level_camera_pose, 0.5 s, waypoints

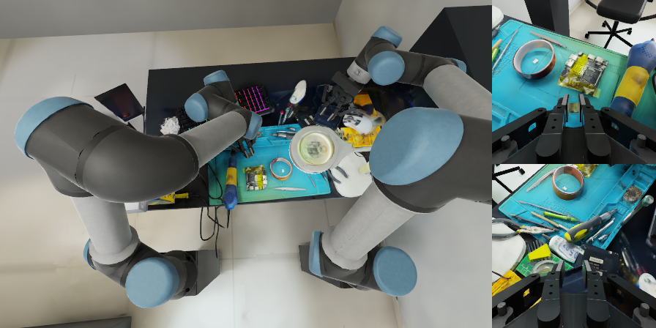R 289 781 462, -36 87 -34, -68 0 73, 26. L -4 845 336, 36 71 -61, -86 -1 -51, 13. Camera 898, -1 95 32, 100 2 0
R572695366464587466432500573026 L499711334536571439414499449013

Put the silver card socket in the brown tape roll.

R572695365464587466432500574026 L499710335537571440414500449000
